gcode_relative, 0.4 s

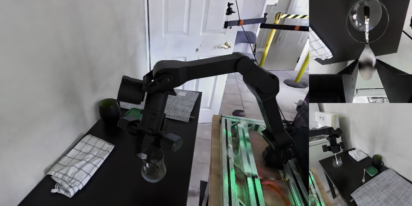R 416 236 154, 12 41 -90, -97 25 -2, 30. Camera 264 533 539, 30 -79 -53, -94 -33 -3

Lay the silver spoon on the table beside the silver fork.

G91 G1 X-35.8 Y20.3 Z40.8 A-7.7 B-7.2 C16.9 S0.0
